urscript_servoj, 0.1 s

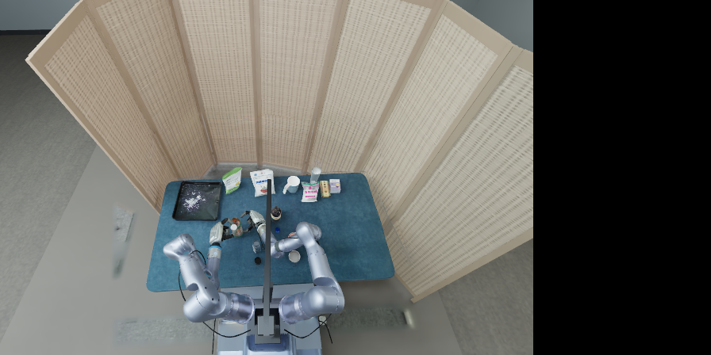R joints 90 -99 14 -86 -2 63 3, 425 127 141, -17 89 -42, 98 19 0, 78, tips -25 82 122, -44 150 131, -35 75 73, -49 70 65, -64 71 56. L joints -59 -87 17 -129 35 119 -15, 367 162 232, 40 -85 -35, 92 34 21, 28, tips 8 96 113, 31 125 142, 37 66 97, 46 70 74, 63 69 66. Camera -108 -5 1397, 56 0 -83, -1 -100 -1
servoj([1.5718, -1.7246, 0.2366, -1.5072, -0.0396, 1.0965, 0.0472]) # right
rq_move(55) # right
set_thumb([-0.025, 0.082, 0.122]) # right
set_index([-0.044, 0.150, 0.131]) # right
set_middle([-0.035, 0.075, 0.073]) # right
set_ring([-0.049, 0.070, 0.065]) # right
set_little([-0.064, 0.071, 0.056]) # right
servoj([-1.0294, -1.5139, 0.2929, -2.2561, 0.6096, 2.0803, -0.2631]) # left
rq_move(180) # left
set_thumb([0.008, 0.096, 0.113]) # left
set_index([0.031, 0.125, 0.142]) # left
set_middle([0.037, 0.066, 0.097]) # left
set_ring([0.046, 0.070, 0.074]) # left
set_little([0.063, 0.069, 0.066]) # left

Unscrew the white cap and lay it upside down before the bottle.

servoj([1.5431, -1.6695, 0.2260, -1.5638, -0.0576, 1.0966, 0.0553]) # right
rq_move(38) # right
servoj([-1.0613, -1.4727, 0.4344, -2.2359, 0.7043, 2.0544, -0.2288]) # left
rq_move(255) # left
set_index([0.031, 0.126, 0.142]) # left
